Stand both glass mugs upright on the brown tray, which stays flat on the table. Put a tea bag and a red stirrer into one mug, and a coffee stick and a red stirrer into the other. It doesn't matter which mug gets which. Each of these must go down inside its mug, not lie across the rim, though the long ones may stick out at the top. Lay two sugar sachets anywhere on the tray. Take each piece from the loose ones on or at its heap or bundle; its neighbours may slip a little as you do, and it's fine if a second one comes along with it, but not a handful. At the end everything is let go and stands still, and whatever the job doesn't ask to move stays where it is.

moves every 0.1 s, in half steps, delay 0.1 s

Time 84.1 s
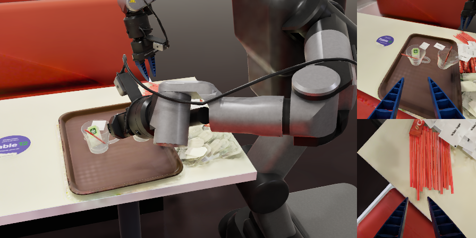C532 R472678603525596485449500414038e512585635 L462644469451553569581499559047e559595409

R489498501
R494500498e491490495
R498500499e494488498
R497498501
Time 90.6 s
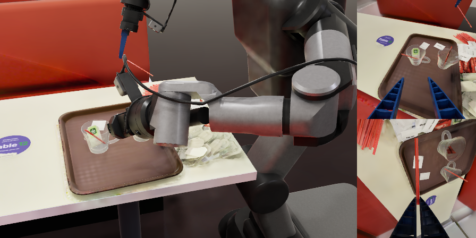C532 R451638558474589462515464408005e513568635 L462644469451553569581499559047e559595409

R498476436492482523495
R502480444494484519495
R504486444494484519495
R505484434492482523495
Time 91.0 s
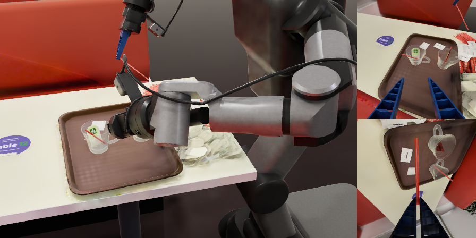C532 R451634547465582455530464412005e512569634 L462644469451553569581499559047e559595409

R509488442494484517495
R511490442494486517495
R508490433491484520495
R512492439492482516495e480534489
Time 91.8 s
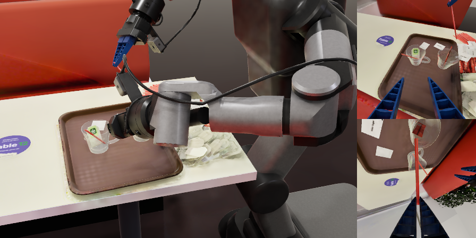C532 R453629522456565438558469425005e504579628 L462644469451553569581499559047e559595409

R511496434492482523495
R515498444495484515495
R511514460496488511495
R506526464496490511495
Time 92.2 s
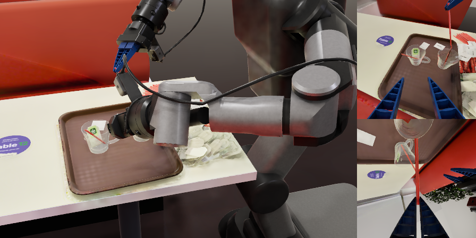C532 R455628511454556431570475433005e501586625 L462644469451553569581499559047e559595409

R509552478499496504495
R509564492
R508572501
R508574503
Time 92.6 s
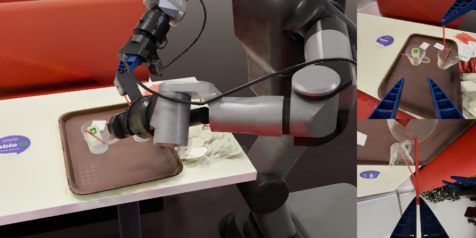C532 R456638507454554430572476435005e501595623 L462644469451553569581499559047e559595409

R507568504
R507562504
R506550502e517540499
R508542503e517536499
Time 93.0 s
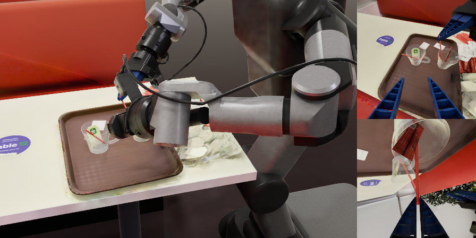C532 R457650508455555430572476435005e503602622 L462644469451553569581499559047e559595409

R503522503499500497525
R501508503500500500525
R497502503500500500519
hold
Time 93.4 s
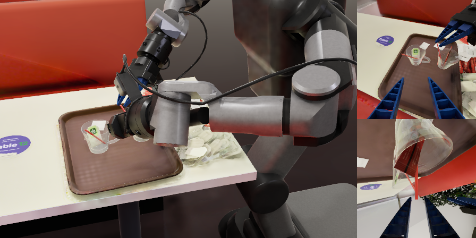C532 R458652508455555429572475435029e504605622 L462644469451553569581499559047e559595409

R502492507
R506482513
R511454516500500500516
R512436521500500500516
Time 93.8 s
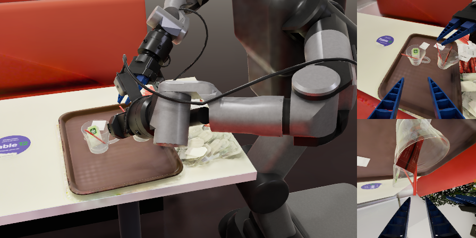C532 R459649510456555430571475435036e505602624 L462644469451553569581499559047e559595409

R508432515499500502523
R505444510499500502515
R503468503499500502509
R499488502
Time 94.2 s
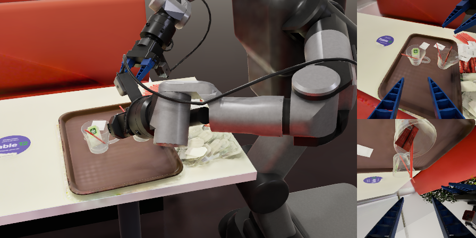C532 R461638512455555429572475435059e505595627 L462644469451553569581499559047e559595409

hold
hold
hold
hold
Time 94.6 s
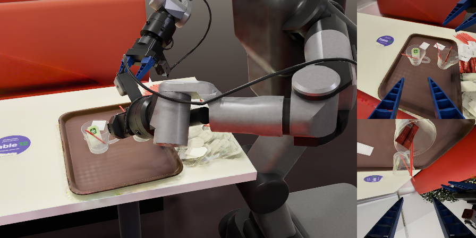C532 R460638512455555430572475435059e505594627 L462644469451553569581499559047e559595409

hold
hold
hold
hold
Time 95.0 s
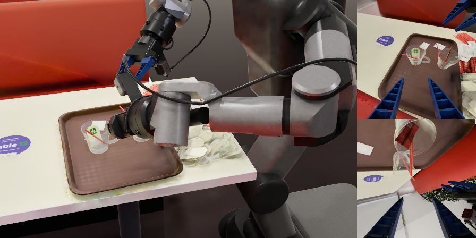C532 R460638512455555430572475435059e505594627 L462644469451553569581499559047e559595409

hold
hold
hold
hold
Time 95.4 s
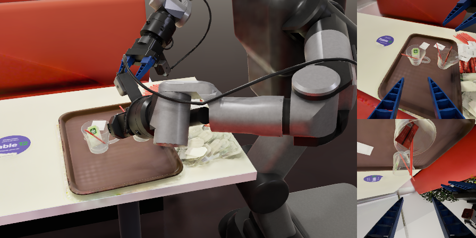C532 R460638512455555429572475435059e505594627 L462644469451553569581499559047e559595409

done
